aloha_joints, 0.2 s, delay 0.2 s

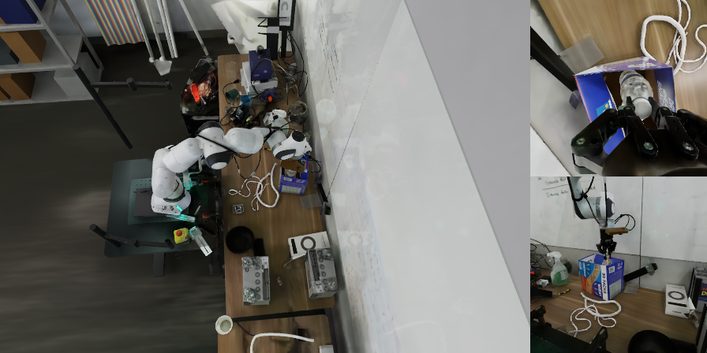R joints 2 41 12 -96 -10 135 -51, 660 149 257, -2 2 -100, -93 37 2, 30. Camera 450 -806 2053, 2 45 -89, 100 -7 -1
[0.029, 0.708, 0.212, -1.668, -0.175, 2.363, -0.882, 0.34]

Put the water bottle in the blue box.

[0.061, 0.825, 0.177, -1.615, -0.217, 2.438, -0.843, 0.00]
